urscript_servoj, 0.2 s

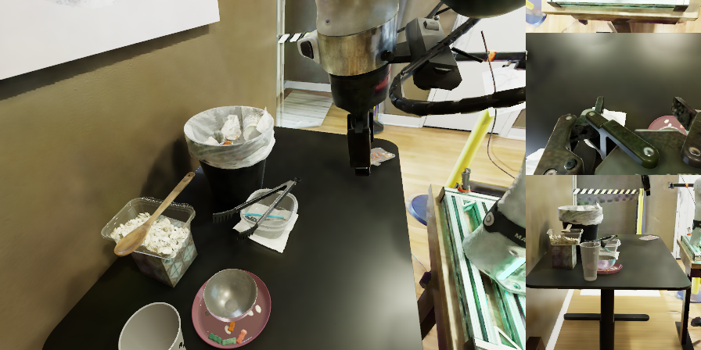R joints 6 -20 19 -133 -2 98 19, 342 143 392, -18 -24 -95, -11 97 -22, 88. Camera 345 556 642, 33 -73 -60, -92 -38 -4
servoj([0.1089, -0.3569, 0.3369, -2.3146, -0.0350, 1.7031, 0.3249])
rq_move(0)

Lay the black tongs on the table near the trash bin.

servoj([0.1063, -0.3512, 0.3227, -2.3434, -0.0540, 1.7653, 0.2605])
